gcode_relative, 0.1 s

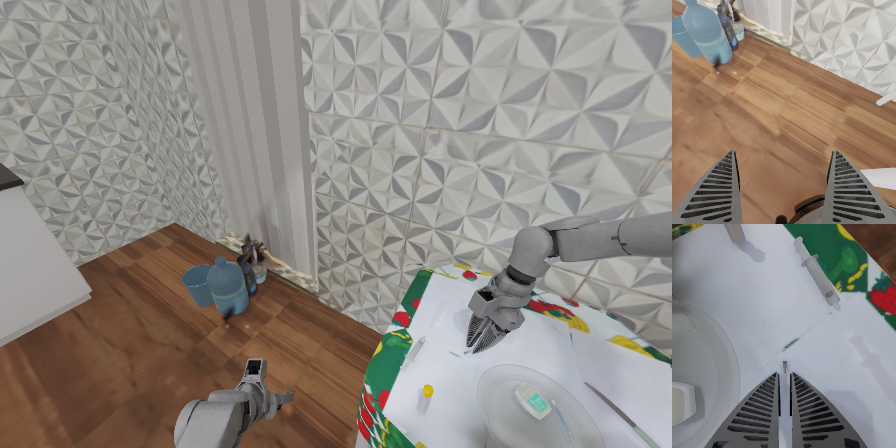R 484 -344 23, -8 19 -98, 93 36 0, 13. L 442 218 -152, 51 -2 -86, -1 -100 2, 119. Base. Camera 47 23 692, 84 1 -54, 0 -100 0

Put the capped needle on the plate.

T1 G91 G1 X-0.7 Y0.8 Z-1.5 A0.1 B0.1 C0.1 S14.8
